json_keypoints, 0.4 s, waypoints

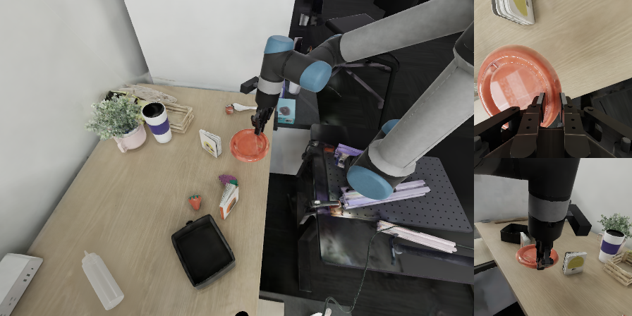R 415 -76 154, 10 20 -98, -47 -86 -22, 18. Camera 427 506 766, 7 -58 -81, -99 -12 0
{"arm": {"points": [402.9, -99.4, 270.7, 423.8, -59.4, 157.9, 406.0, -91.8, 149.5]}}

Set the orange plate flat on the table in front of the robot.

{"arm": {"points": [402.8, -98.7, 201.3, 419.4, -66.3, 86.5, 409.8, -83.8, 82.0]}}
